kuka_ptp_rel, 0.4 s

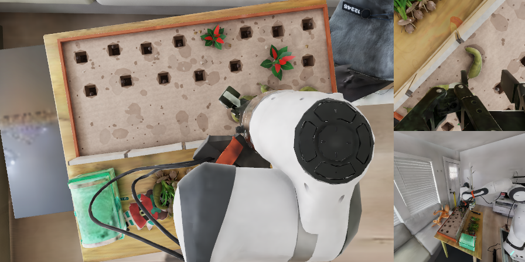R joints -7 3 5 -108 1 113 35, 587 -15 143, 4 3 -100, 60 80 5, 45. Camera 602 102 777, -6 -5 -100, 0 -100 5

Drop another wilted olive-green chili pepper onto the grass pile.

PTP_REL {A1 0.02, A2 1.98, A3 -0.08, A4 2.52, A5 -0.36, A6 -0.55, A7 2.07}
GRIP(44.9)
